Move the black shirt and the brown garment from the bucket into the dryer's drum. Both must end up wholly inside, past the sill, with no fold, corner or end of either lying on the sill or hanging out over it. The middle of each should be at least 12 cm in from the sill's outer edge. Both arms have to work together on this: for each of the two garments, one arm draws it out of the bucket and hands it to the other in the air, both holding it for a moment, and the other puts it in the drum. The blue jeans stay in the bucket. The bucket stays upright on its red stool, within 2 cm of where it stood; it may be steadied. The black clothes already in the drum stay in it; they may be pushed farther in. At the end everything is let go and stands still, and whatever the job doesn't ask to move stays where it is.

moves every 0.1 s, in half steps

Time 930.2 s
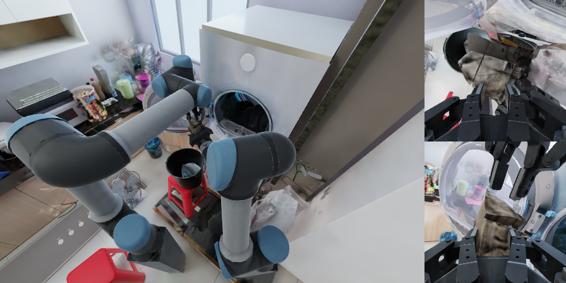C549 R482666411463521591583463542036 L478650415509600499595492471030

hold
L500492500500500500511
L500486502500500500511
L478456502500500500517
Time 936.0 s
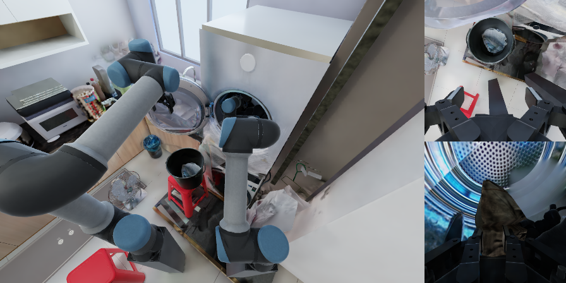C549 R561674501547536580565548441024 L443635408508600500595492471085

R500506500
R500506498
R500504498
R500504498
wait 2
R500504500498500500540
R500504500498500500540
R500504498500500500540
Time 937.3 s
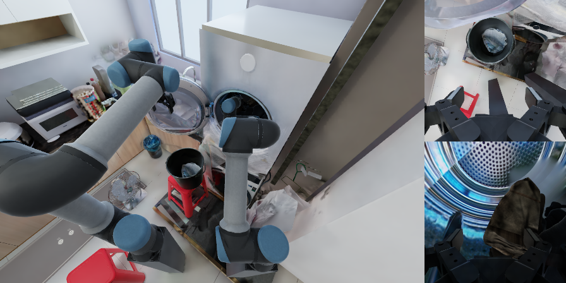C549 R561675501547537580565548440085 L443635408508600500595492471085

hold
hold
hold
hold
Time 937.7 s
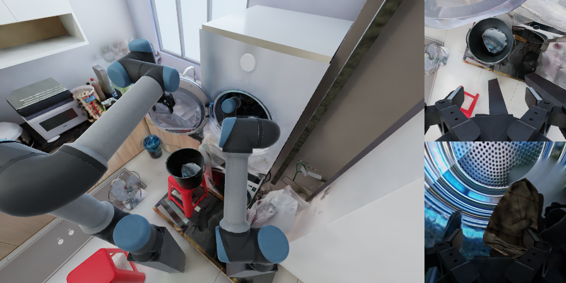C549 R561675501547537580565547440085 L443635408508600500595492471085

hold
hold
hold
R493484485
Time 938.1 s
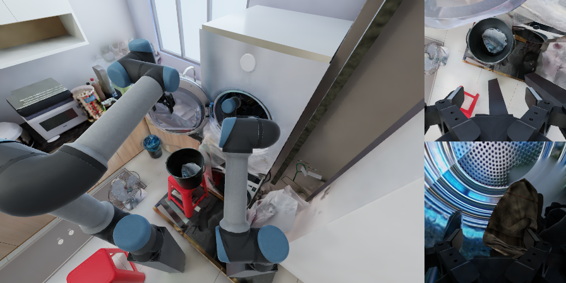C549 R561675501547537580565547440085 L443635408508600500595492471085

R485472472
R493462455508500485500
R505462450513498471500
R518464444514498461500
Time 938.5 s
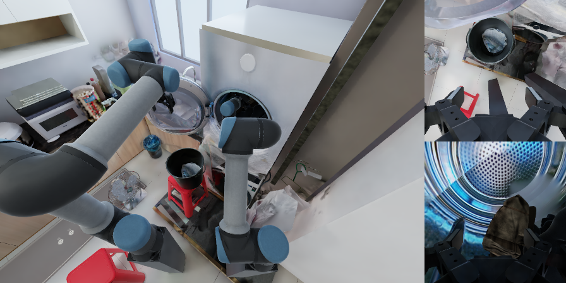C549 R561668493550527582570543443085 L443635408508600500595492471085

R520470446514496461500
R508464426514498461500
R493460407512500461500
R467458386508502465500
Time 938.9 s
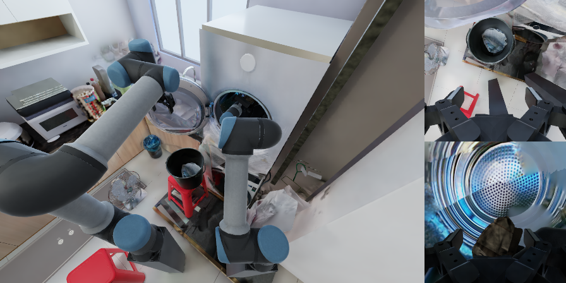C549 R562661479554507584579529447085 L443635408508600500595492471085

R452458382505500468500
R434462381503498472500
R428464382501496474500
R417474385496492479500
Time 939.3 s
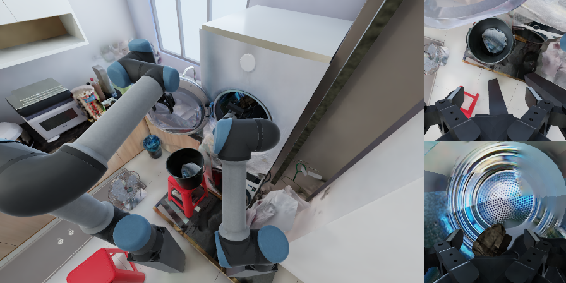C549 R551654457553495585584515448085 L443635408508600500595492471085

R411480386491488485500
R407488390489484489500
R405490390489482491500
R412492398489484491500
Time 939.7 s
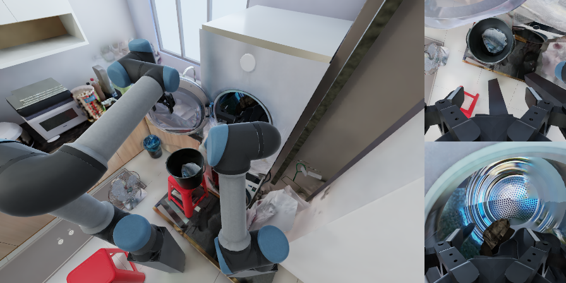C549 R535651437545497589589506456085 L443635408508600500595492471085

R417492405489484493500
R437494427491488493500
R450496443492490495500
R475500469496496498500
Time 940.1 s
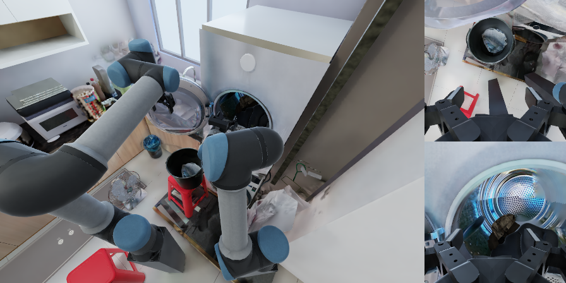C549 R525650426538500592592500462085 L443635408508600500595492471085

R488502485
R498502498
R496504498
R496504498
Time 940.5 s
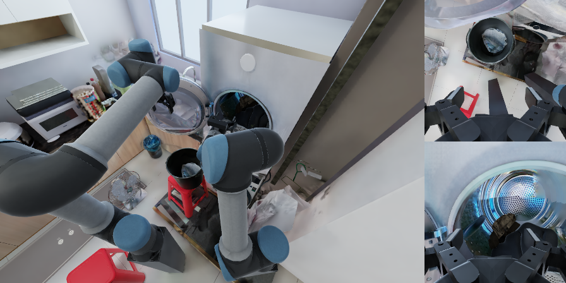C549 R524650424538501593593500462085 L443635408508600500595492471085

R496504498
hold
hold
hold
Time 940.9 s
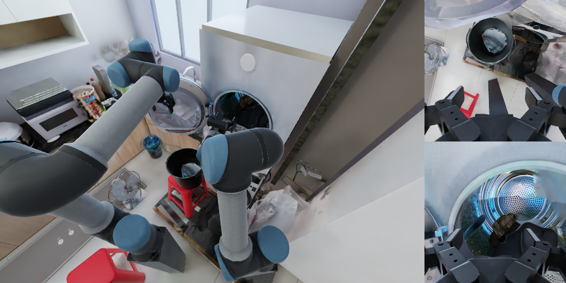C549 R523650424538501593593500462085 L443635408508600500595492471085

hold
hold
hold
hold
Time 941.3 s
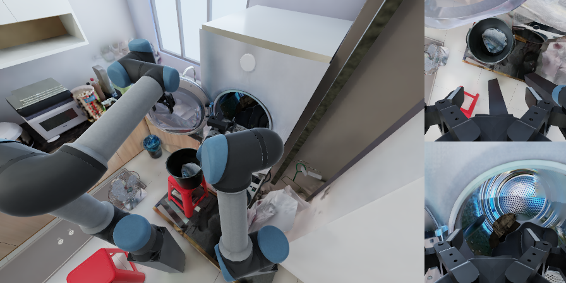C549 R523650424538501593593500462085 L443635408508600500595492471085

done
